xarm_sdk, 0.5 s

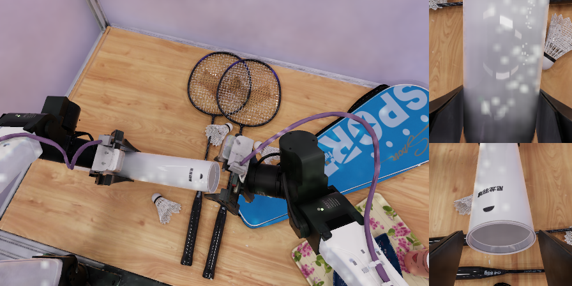R 285 45 191, -2 94 -34, 100 1 -2, 77. L 279 246 115, 18 -82 -54, -98 -11 -15, 64. Camera 145 6 745, 36 10 -93, 28 -96 0
right.set_servo_cartesian([285.5, 44.9, 190.9, -176.7, -70.2, 87.8])
right.set_gripper_position(752)
left.set_servo_cartesian([279.0, 246.2, 114.6, -164.1, -55.9, -96.7])
left.set_gripper_position(621)

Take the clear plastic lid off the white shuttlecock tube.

right.set_servo_cartesian([285.8, 28.7, 197.6, -177.1, -70.2, 88.0])
right.set_gripper_position(232)
left.set_servo_cartesian([279.2, 256.0, 111.3, -164.3, -55.6, -96.6])
left.set_gripper_position(229)
